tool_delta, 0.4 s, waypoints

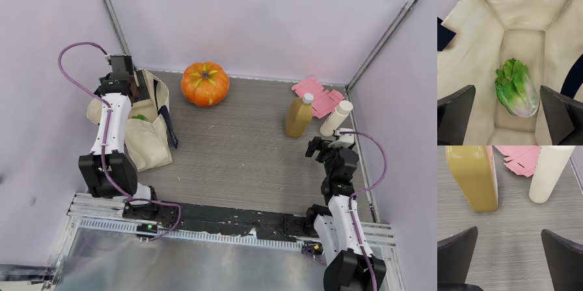R 421 781 446, 15 25 96, 99 -1 -15, 87. L -319 685 580, -36 68 64, 91 9 41, 87. Camera 929, 2 87 49, 100 -2 0

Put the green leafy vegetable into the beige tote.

R500500500500500500501 L535535383463520517501
